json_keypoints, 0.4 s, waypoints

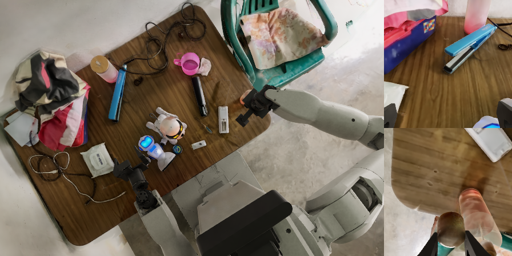R 330 -300 174, -2 1 -100, 97 26 -1, 23. L 436 238 167, 91 -1 -41, 0 -100 3, 90. Camera 306 6 1314, 7 -4 -100, -52 -85 0
{"right": {"points": [332.1, -301.0, 293.9, 309.1, -305.4, 174.3, 351.1, -294.1, 173.7]}, "left": {"points": [326.9, 238.8, 216.3, 436.4, 182.9, 168.7, 436.2, 292.4, 165.6]}}

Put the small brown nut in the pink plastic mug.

{"right": {"points": [381.9, -251.5, 319.4, 371.8, -253.9, 199.5, 391.1, -248.7, 199.4]}, "left": {"points": [326.9, 238.8, 216.3, 436.4, 183.0, 168.7, 436.2, 292.3, 165.6]}}
